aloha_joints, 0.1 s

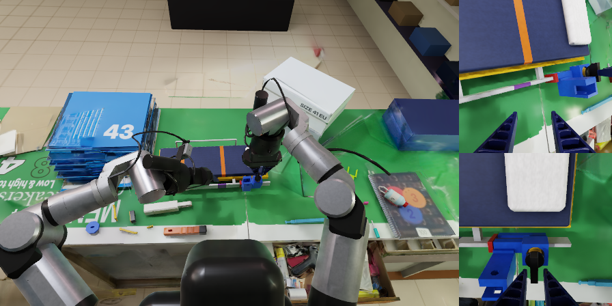R joints 57 -174 -81 -53 -123 93 -61, 473 -154 144, 5 1 -100, 6 -100 -1, 19. L joints -95 71 -65 -110 97 51 22, 441 8 152, 40 -58 -71, -13 -80 59, 36. Camera -5 -1 922, 59 -6 -81, -4 -100 4
[-1.651, 1.235, -1.135, -1.924, 1.688, 0.884, 0.390, 0.35, 0.993, -3.031, -1.417, -0.924, -2.145, 1.623, -1.068, 0.18]

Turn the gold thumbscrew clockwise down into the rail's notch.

[-1.651, 1.235, -1.135, -1.924, 1.688, 0.884, 0.390, 0.34, 1.002, -3.027, -1.415, -0.942, -2.141, 1.606, -1.059, 0.19]
